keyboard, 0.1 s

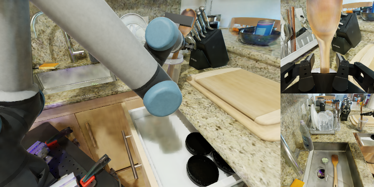R 154 158 609, 38 33 86, 88 17 -45, 46. Camera 509, -3 54 84, 100 6 0

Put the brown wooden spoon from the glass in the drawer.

> d1 w1 x40
